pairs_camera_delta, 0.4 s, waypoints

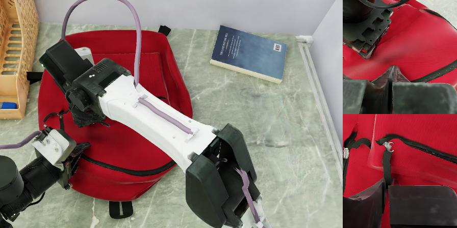R -188 10 776, -30 7 95, 91 -29 30, 7. L -177 68 704, 62 -56 55, 76 62 -22, 0. Camera 760, 12 -50 -86

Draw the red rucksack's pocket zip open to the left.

R: position x=-7 y=+1 z=+2 rotation rx=+1.1 ry=-0.4 rz=-0.7 grip=-7 | L: position x=-11 y=+22 z=+20 rotation rx=-5.6 ry=-3.3 rz=+0.7
